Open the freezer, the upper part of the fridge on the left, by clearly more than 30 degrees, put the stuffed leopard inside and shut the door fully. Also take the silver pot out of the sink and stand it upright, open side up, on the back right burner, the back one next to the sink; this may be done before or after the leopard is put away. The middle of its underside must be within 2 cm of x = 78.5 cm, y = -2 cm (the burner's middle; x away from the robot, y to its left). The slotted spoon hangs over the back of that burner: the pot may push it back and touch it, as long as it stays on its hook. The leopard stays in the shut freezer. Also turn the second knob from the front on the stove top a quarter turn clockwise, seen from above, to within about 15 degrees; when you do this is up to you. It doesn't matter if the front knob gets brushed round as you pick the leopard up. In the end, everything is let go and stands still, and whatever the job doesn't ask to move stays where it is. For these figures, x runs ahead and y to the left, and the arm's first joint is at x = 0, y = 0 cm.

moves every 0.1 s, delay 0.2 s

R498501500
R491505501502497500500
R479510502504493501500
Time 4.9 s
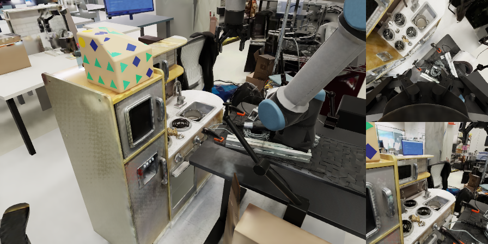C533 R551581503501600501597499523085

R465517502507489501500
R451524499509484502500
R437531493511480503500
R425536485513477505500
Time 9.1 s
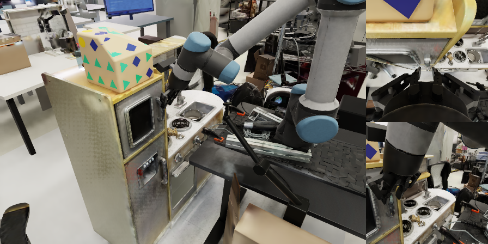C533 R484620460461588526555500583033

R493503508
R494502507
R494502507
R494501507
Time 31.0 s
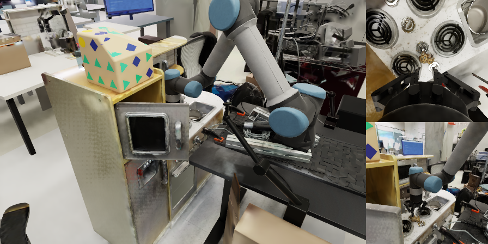C533 R489687521500600500591500543033

hold
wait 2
R499504503500506500540
R497508507500511500540
R496510509500513500540
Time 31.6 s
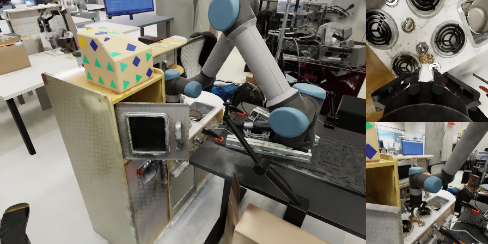C533 R488687521500600500591500542033

R495513511500516500540
R494514511500517500540
R494514511500517500527
R495512509500514500512
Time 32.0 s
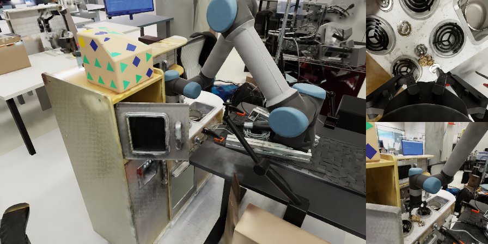C533 R488690523500600500594500533065

R496512507500511500512
R498512505500507500507
R498513504500505500500
R499513503500504500500
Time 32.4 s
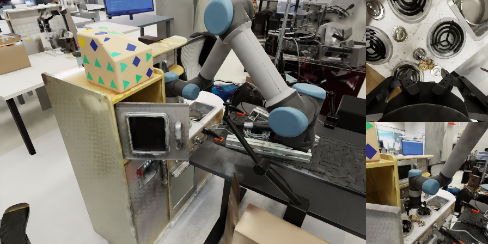C533 R486692525500600500598500521084

R499512502500503500500
R499511502
R499510501500502500500
R500508501
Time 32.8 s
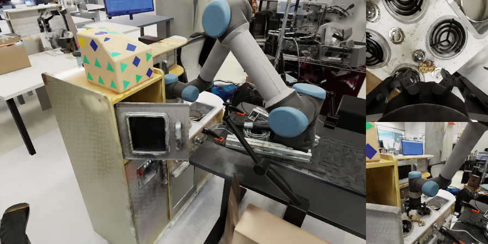C533 R486695526500600500598500518085

R500507501
R500507501
R500507500
R500507500
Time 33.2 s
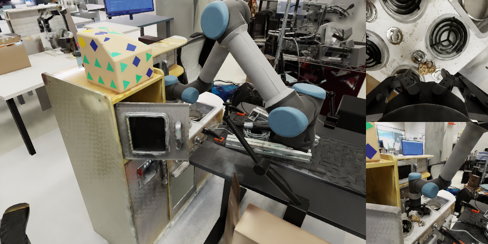C533 R486698526500600500599500516085

R500506500
R500506500
R500505500
R500505500
